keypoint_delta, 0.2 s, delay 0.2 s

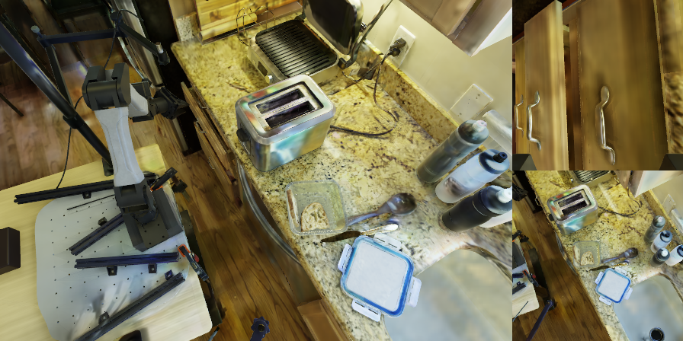R -290 902 756, 43 55 72, 57 -78 25, 35. Camera 826, 0 89 46, 100 0 0

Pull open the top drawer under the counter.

R504509499497511491499504501
